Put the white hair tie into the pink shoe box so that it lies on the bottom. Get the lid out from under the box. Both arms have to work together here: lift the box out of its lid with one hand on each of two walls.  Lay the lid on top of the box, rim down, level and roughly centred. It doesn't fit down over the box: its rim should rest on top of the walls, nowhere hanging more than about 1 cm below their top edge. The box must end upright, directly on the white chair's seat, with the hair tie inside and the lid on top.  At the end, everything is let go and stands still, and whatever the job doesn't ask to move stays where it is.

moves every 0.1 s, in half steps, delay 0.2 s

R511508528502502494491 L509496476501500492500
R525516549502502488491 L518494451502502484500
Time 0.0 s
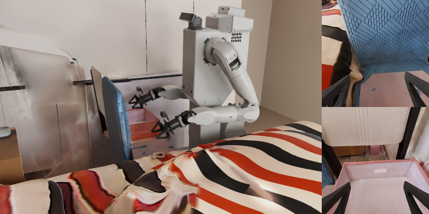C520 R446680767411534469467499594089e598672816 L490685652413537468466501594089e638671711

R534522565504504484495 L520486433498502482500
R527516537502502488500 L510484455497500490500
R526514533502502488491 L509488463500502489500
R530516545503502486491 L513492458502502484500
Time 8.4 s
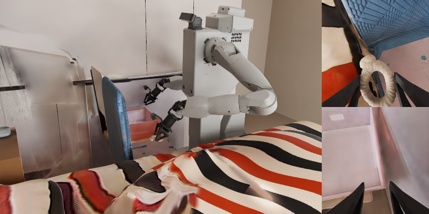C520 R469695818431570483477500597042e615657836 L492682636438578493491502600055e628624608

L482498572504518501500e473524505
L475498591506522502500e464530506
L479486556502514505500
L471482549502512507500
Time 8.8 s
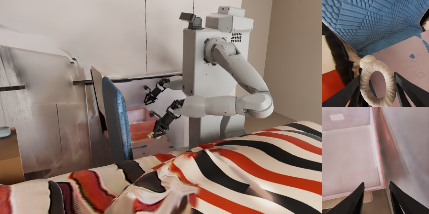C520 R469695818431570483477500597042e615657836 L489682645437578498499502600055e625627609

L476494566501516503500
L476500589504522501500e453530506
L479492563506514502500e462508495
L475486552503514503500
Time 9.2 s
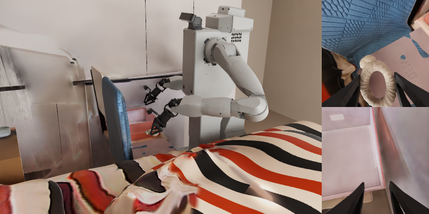C520 R469695818431570483477500597042e615657836 L486683658437578506511502599055e619633610

L469484557500516506500
L471492579503520503500
L484498567506516500500e460510500
L481496559504514501500e455502494
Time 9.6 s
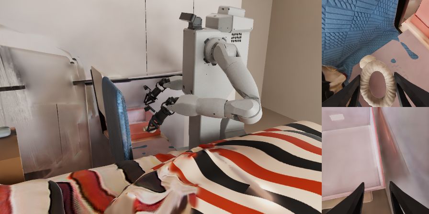C520 R469695818431570483477500597042e615657836 L481683669437577512521502598055e611636611

L471488556501516504500
L463484565500518506500
L481490559503514503500
L487496565504516499500e451502499
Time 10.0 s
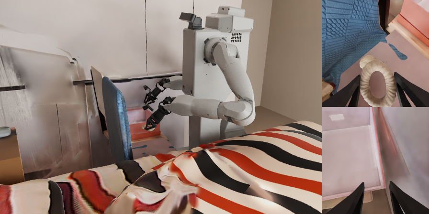C520 R469695818431570483477500597042e615657836 L478684680439577518531502595055e603639612

L483500570503518499500e441500498
L469494580501522503500e426506505
L467480556502514505500
L474482559503514503500
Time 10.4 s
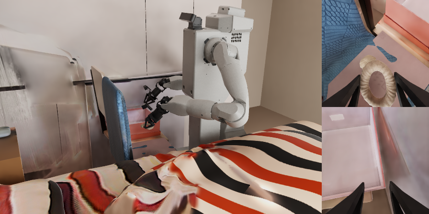C520 R469695818431570483477500597042e615657836 L477687692443578525541500591055e595641613

L484496569504518501500e442502507
L483504583503522499500e429500508
L480488561504516501500
L467478556504514506500
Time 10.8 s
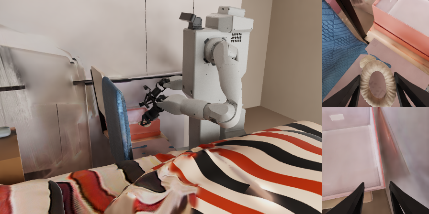C520 R469695818431570483477500597042e615657836 L473688702446579531550501586055e585643615

L474492565503516503500
L481502582502520501500e422494514
L489494566504516501500e435482504
L479486563503516503500e432480505
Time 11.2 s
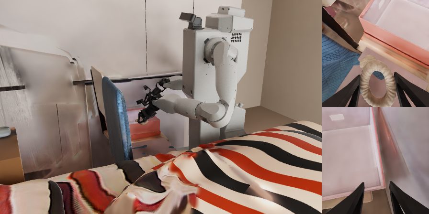C520 R469695818431570483477500597042e615657836 L468688713448578536558501581055e574643617

L464482564502516505500
L467488578501520503500
L489490566504516499500
L491496565504516499500e440482514
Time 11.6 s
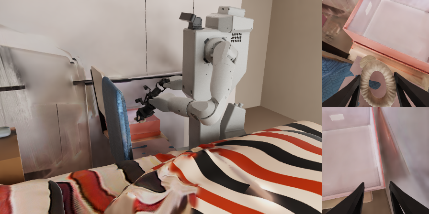C520 R469695818431570483477500597042e615657836 L464689723452578541566502575055e563641620

L488502568502518501500e428474516
L474498578501522503500e415474529
L470476564504514506500
L477486562503514503500
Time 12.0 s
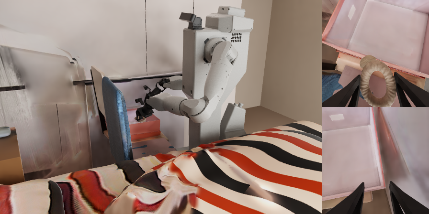C520 R469695818431570483477500597042e615657836 L463693735459579546574500567055e552640624

L490512569503520499500e440484531
L488524579503522499500e430484540
L488498562504516501500
L480498554501510503500
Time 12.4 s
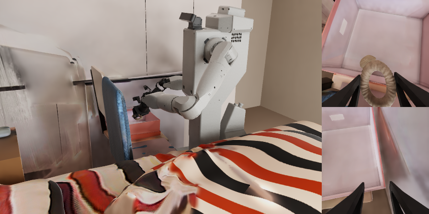C520 R469695818431570483477500597042e615657836 L459695746463578550581500559055e541638630

L486522557498512499500
L489542566497512497500
L502522558501510496500
L500522553503510499500
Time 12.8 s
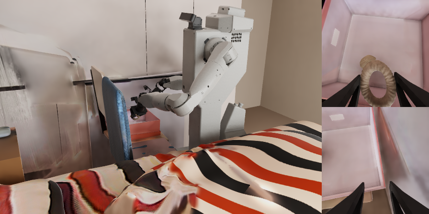C520 R469695818431570483477500597042e615657836 L454697753465579551584502554055e532637636

L496538552501510498500
L492556550497510497500
L500528547501508498500e491524543
L501526549501508498500e496528547
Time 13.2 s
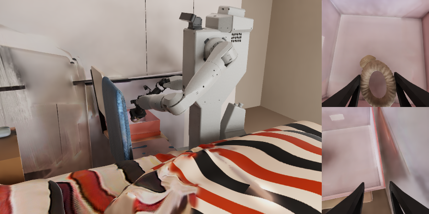C520 R469695818431570483477500597042e615657836 L453707762470581551587501549055e527639645

L504544555499510496500
L502564554498510495500
L506534547501508496500
L503524537503506499500e510530538
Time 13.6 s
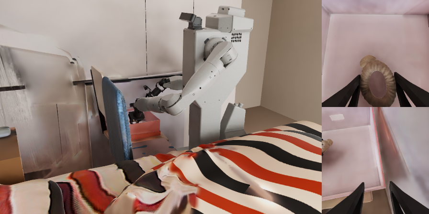C520 R469695818431570483477500597042e615657836 L450716769473582550589502545055e524643654

L503534533e518536538
L504552525
L519558524
L515528523503504497520
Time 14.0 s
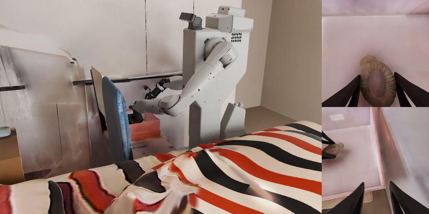C520 R469695818431570483477500597042e615657836 L448723774474582550590503543055e524647662

L508500520503502499520e508514514
L503488514503502499512e508510507
L506492513
L514500514
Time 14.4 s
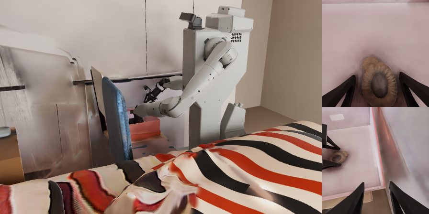C520 R469695818431570483477500597042e615657836 L449729775475583550590502543072e526650665

L513500511
L507496511
L509450505504502501495
L511404500506500502495
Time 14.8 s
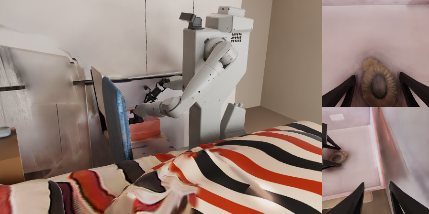C520 R469695818431570483477500597042e615657836 L450729776476583551591501542073e526651666

L512378496508500503492
L501382479504498506492
L527400484502500505492
L557418495501500503492
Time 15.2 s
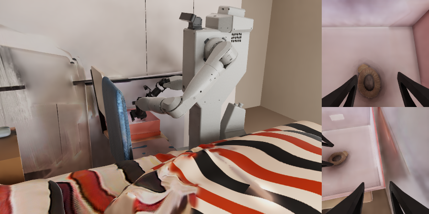C520 R469695818431570483477500597042e615657836 L454711779476580555591499541064e527649660

L579456510503502499494
L584490514
L577506511
L550508503e505496485
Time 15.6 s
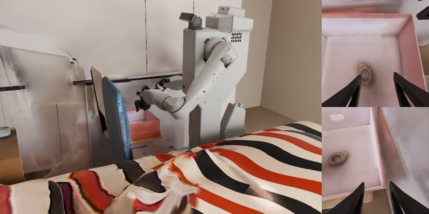C520 R469695818431570483477500597042e615657836 L462695779474578556591501541053e529648654

L539504504e495486483
L526492503
L515484501
L523498502
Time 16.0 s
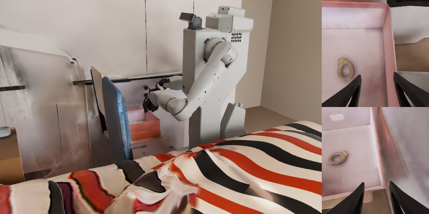C520 R469695818431570483477500597042e615657836 L476698781477580556591499540053e533650652

L523504500e495490490
L522506499e489484490
L511498498
L496488499
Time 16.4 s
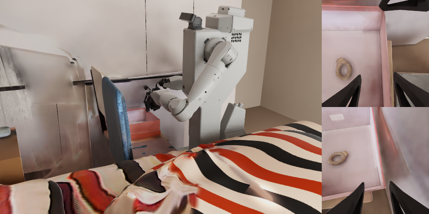C520 R469695818431570483477500597042e615657836 L480697782475579556591499541053e534650651

L504496499
L513500500e494490494
L509502499e488486491
L503500497
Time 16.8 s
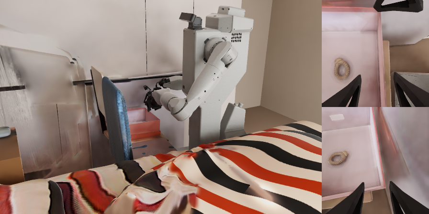C520 R469695818431570483477500597042e615657836 L483696783475579556591500541053e533649650

L487492495
L489494496
L495498496
L497498497
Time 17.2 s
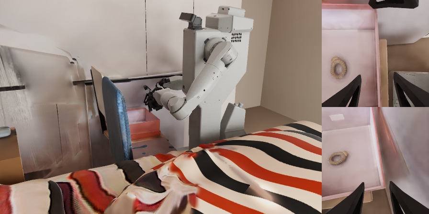C520 R469695818431570483477500597042e615657836 L484697783476579556591499541053e532647650

L497498497
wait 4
L498518506
L498538512500498500500
L501532509
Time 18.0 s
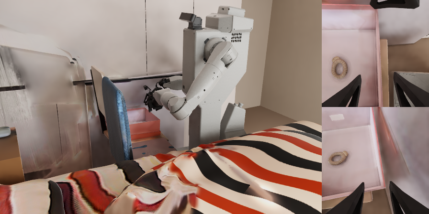C520 R469695818431570483477500597042e615657836 L484697783475579556591500541053e532647649

L510530514
L507528515
L503528516500498500500
L505520510
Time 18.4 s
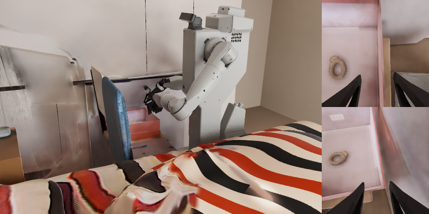C520 R469695818431570483477500597042e615657836 L483702783474579555591500542053e533649651

L509516512501500498495
L507516511501502498495
L503518510
L504516508
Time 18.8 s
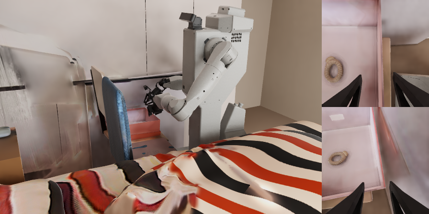C520 R469695818431570483477500597042e615657836 L483706785473579555590500543050e533650653

L505516510e513516511
L507516511500500500500e515520512
L509516510
L510508508501500498460
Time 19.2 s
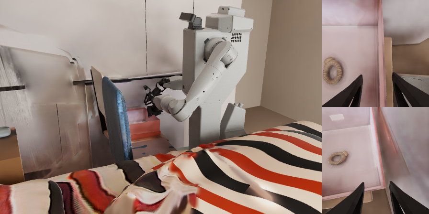C520 R469695818431570483477500597042e615657836 L482709785473579555590501543049e534651654

L505502504501500498460
L503502503501500498466
L503502503501500498487
hold
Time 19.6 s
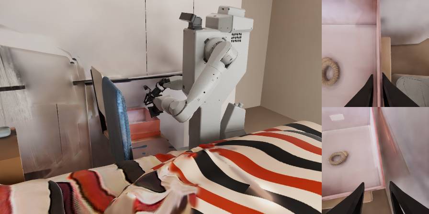C520 R469695818431570483477500597042e615657836 L484710786473579555590500543009e535653655

hold
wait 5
L518500496500504500496
L537500492499508502496
L547500487497510501496
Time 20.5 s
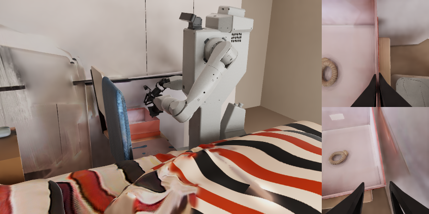C520 R469695818431570483477500597042e615657836 L483710787473579555590500543004e535653655

L553500488498510499497
L554500492500510500497e528510481
L557500491500512500497e533512480
R507520492 L555500495501510498497
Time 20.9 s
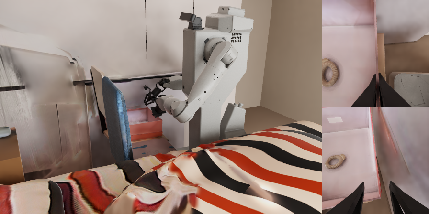C520 R469695818431570483477500597042e615657836 L490710785474579556592503539004e537652652

R512534485 L546498496501508498497
R517540483 L537498497500508500497
R512526491e509504476 L529500498500506500497
R504520499e504506478 L517498500e520512499
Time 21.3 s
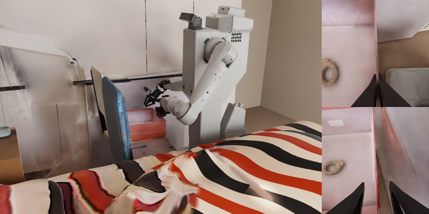C520 R470699816431570482476500597042e615656835 L498710783477579557594503534004e541654649

R500520500 L510498502e520514503
R497520501 L514500503
R496516499 L511498504
R497514497 L509498503
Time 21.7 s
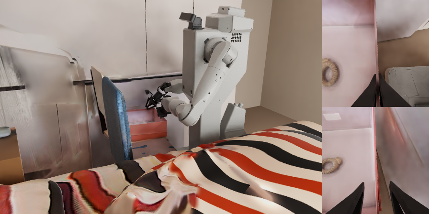C520 R472704816431571484477500597042e617657831 L499710783478579557594503533004e544655648

R496514499 L508498503
R496516499 L506498502
R496510499e498510482 L504498501e512510502
R496504499e498508482 Le512510502
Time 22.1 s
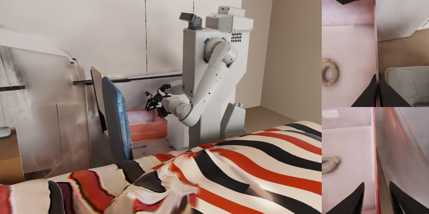C520 R472707816431571484477500597042e617657831 L500710783478579557594503533004e544655648

R497500497 L504502501
hold
hold
hold
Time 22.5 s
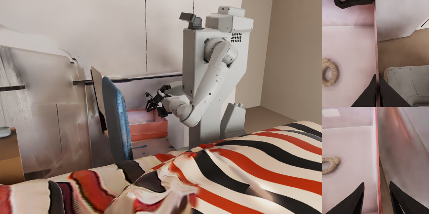C520 R472709815432571483476500597042e617658829 L501710783478579557595503532004e545656648

R497500501502502501460
R497500501502502501460
R500500500500500500473
R501500498501500498493
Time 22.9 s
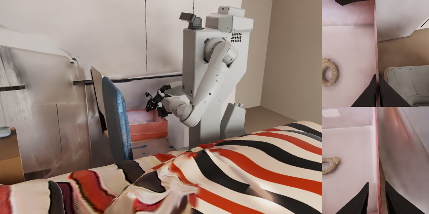C520 R472708815431571483476500597027e617658829 L501710783478579557595503532004e545656648

R501500498501500498495
R501500498500500500495
R502502501500500500495
R500480500 L500480500
R500458500 L500460500
R500444500 L501446503
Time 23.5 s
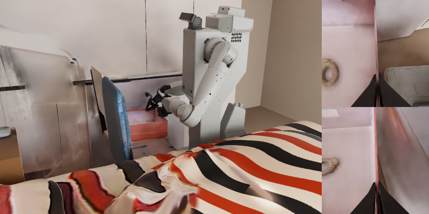C520 R471708816431571484477499597005e617658829 L501710783478579557595503532004e545656648

R496438499 L497444501
R496440499498500506495 L496446501
R496442499 L496446499
R496440499 L498446499499500504497
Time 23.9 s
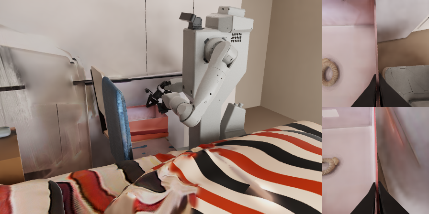C520 R472701816433572484477500597005e617657829 L502702783480579557595501532004e545656648

R496440499 L498446499e470478493
R496460499 L496466501e473478492
R496480499 L492484499
R496492501 L493494502
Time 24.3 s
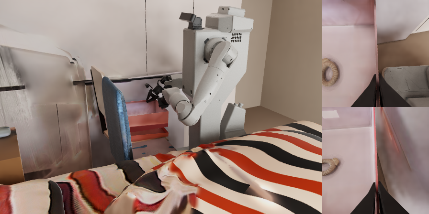C520 R472690816432571483477501597005e617657830 L502691783479579557595501532004e543654647

R496494499 L496498501
R496494499 L496498501
R498496499 L497498501
hold
